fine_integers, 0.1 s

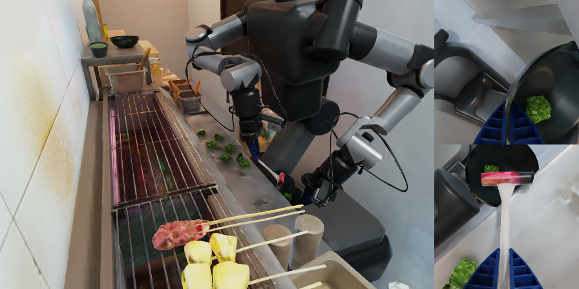R 152 118 94, -18 15 -97, 67 74 -1, 10. L 15 236 -57, 34 -30 -89, 67 -59 45, 3. Camera 552 832 583, -30 -83 -48, -94 34 -1
15198,11822,9450,-10558,-27168,-1144,951,1496,23568,-5736,24628,11042,2628,335

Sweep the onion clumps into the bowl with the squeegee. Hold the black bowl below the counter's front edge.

16346,10203,11654,-11013,-26780,-1467,0,1474,23566,-5733,24622,11035,2644,0
